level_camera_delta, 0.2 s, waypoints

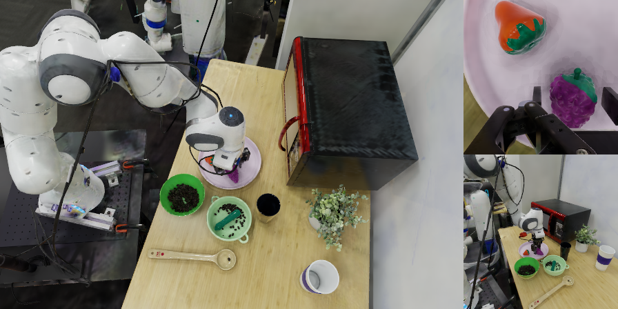R 3 1028 472, 0 100 0, 91 0 41, 66. Camera 1056, 0 89 46, 100 -1 0

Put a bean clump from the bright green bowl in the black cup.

R496461497500500500501
